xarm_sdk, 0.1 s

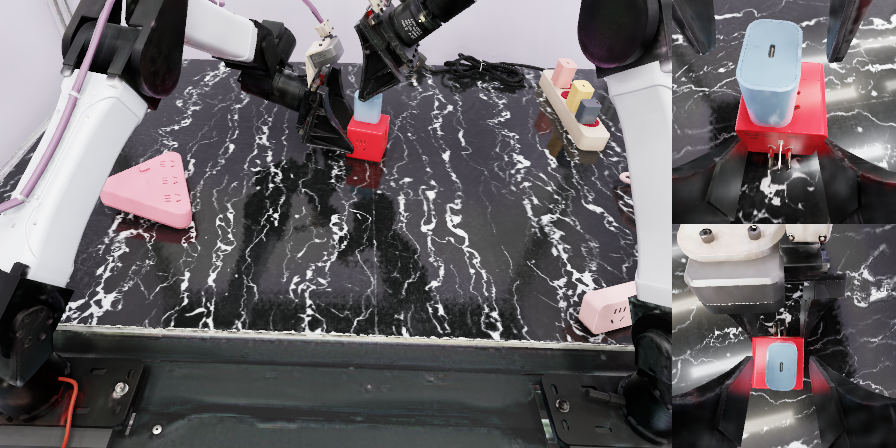R 463 -28 121, 15 73 -67, 97 -23 -4, 49. L 460 -7 29, -20 -95 -26, -98 20 3, 60. Camera -201 4 464, 71 1 -70, 3 -100 1
right.set_servo_cartesian([463.0, -28.3, 120.6, -177.0, -47.7, 74.5])
right.set_gripper_position(475)
left.set_servo_cartesian([460.4, -7.1, 29.2, 173.6, -74.9, -95.1])
left.set_gripper_position(580)

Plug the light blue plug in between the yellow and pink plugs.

right.set_servo_cartesian([465.7, -26.4, 96.2, -178.9, -48.0, 74.3])
right.set_gripper_position(481)
left.set_servo_cartesian([456.8, -2.4, 2.1, 166.1, -71.2, -86.9])
left.set_gripper_position(440)
